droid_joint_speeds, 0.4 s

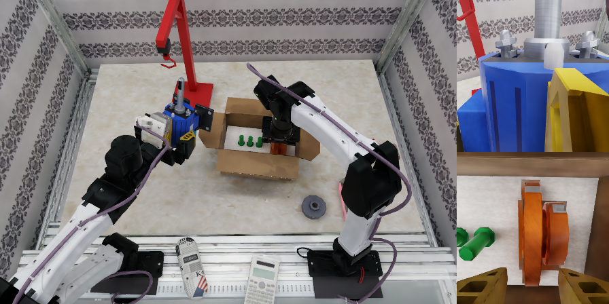R joints 31 104 93 -72 6 38, 319 -128 152, 17 -3 -99, -13 -99 0, 36. L joints -25 46 36 -2 1 0, 284 151 279, 86 -47 -20, -48 -88 0, 86. Camera -169 3 956, 49 2 -87, 0 -100 -2

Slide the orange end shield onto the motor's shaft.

[0.00, 0.00, -0.10, 0.10, 0.00, 0.00, 0.62, -0.01, -0.01, 0.00, -0.01, -0.01, 0.00, 0.51]
